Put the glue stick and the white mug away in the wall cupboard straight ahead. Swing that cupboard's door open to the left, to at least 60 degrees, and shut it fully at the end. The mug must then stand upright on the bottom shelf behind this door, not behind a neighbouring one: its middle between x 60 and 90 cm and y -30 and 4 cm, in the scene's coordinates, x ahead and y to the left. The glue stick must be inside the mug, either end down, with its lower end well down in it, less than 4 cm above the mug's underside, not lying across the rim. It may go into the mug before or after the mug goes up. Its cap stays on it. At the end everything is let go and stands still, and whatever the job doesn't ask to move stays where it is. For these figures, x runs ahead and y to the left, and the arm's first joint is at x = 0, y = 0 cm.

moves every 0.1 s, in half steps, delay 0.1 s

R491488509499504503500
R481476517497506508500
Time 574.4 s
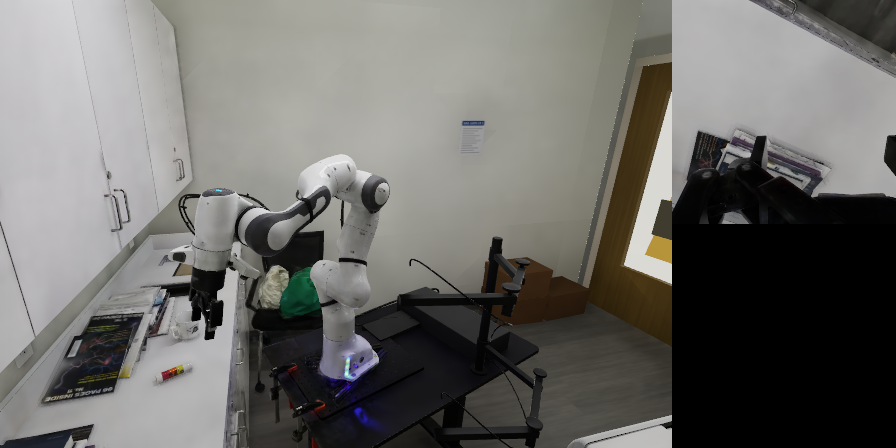C517 R417623429482598489563503422088e518550516

R464454536493512514500
R449434552492516521500
R432410572488524527500
R421394584488528532500
R415382593486530537500
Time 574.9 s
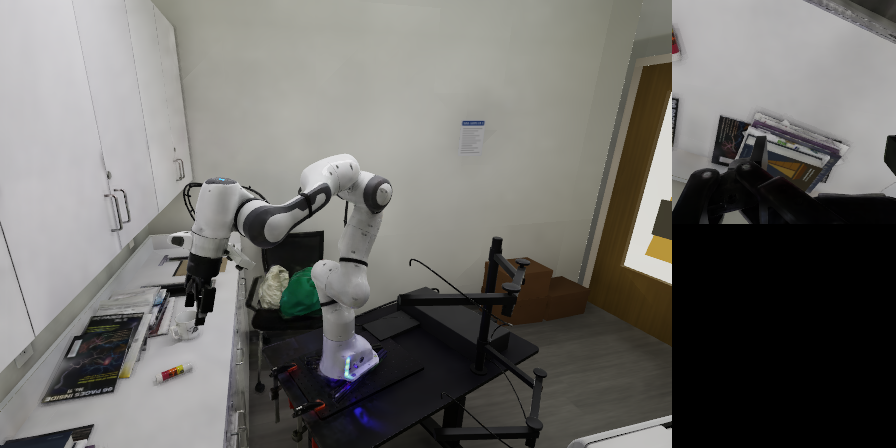C517 R408612437471595487555505417088e522551518

R412376597485532540500
R411376599485532540500
R411376599484534538500
R408376598484534538500
R406376597484534538500
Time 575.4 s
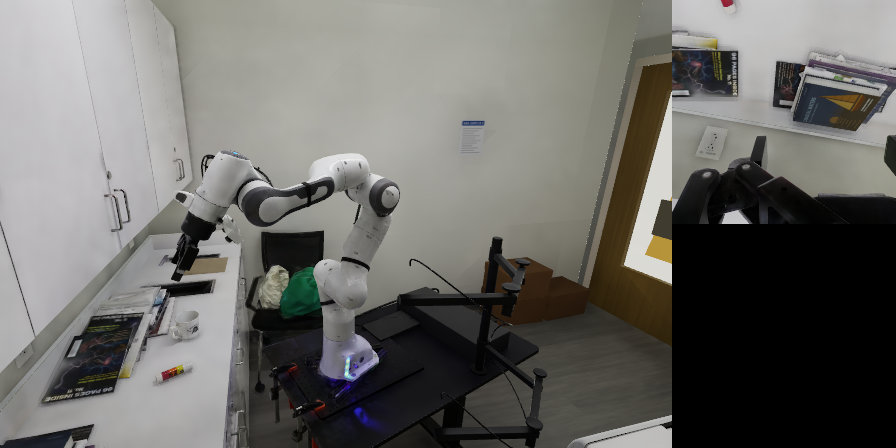C517 R393592453449584485538507408088e529553520

R406378597484534538500
R406378597486534537500
R410382593486532537500
R411386586487530534500
R419402574489526529500
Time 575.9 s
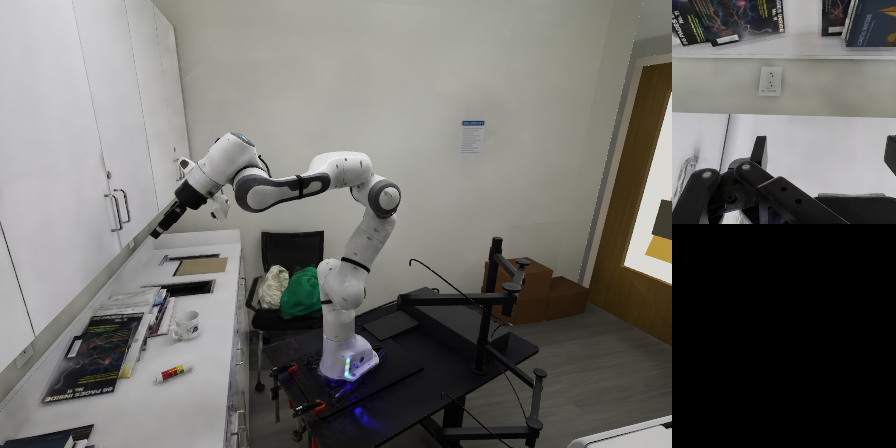C517 R375568472426567491515503401088e531554517

R426416564490524526500
R439434549494518520500
R451448537494514516500
R467466524496510511500
R480478513498506505500
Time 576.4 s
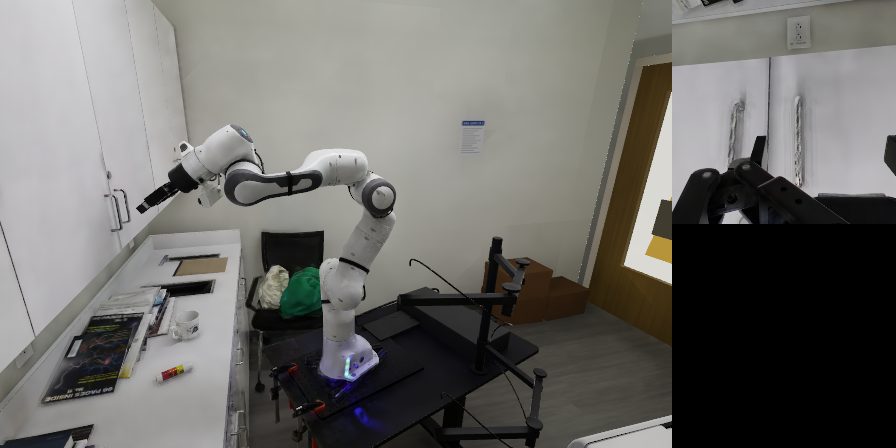C517 R366557481418557496505499400088e528552514

R486486508
R490488507
R492490506
R493492508
R494494507
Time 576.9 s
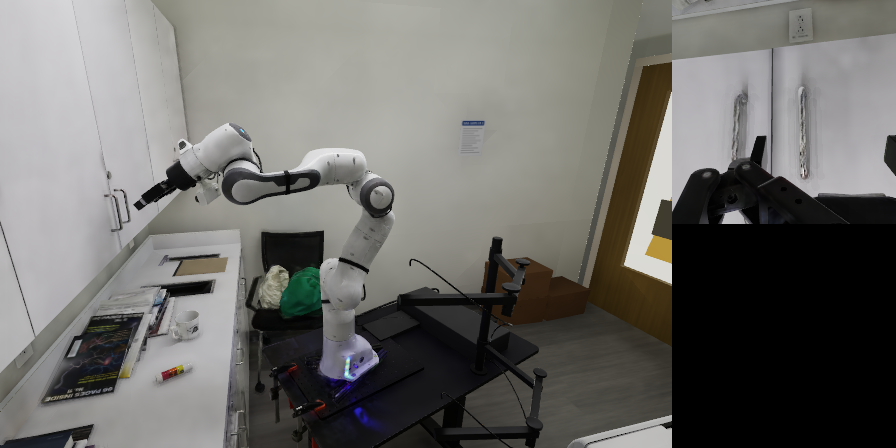C517 R365555481417556496504499400088e527552513

R495496504
R496498502
hold
hold
hold
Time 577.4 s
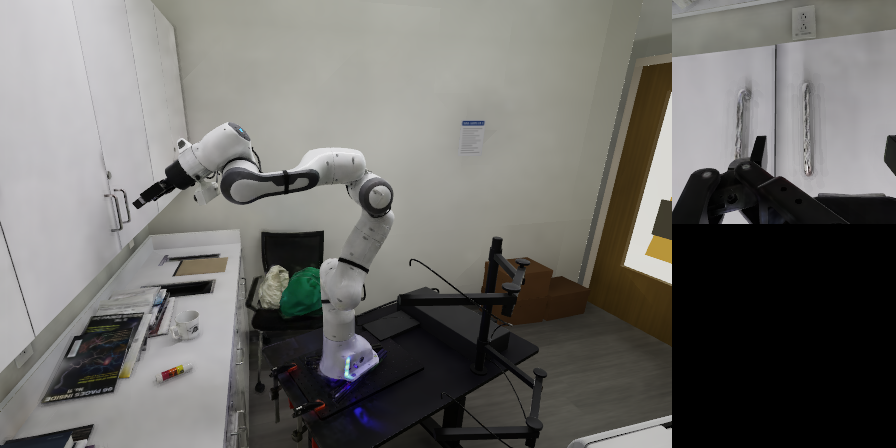C517 R364555482417556497503499400088e526552513

hold
R487498501501500502486
R472494502501500502486
R447494504500500500460
R432496504500500500465
R434496504500500500467
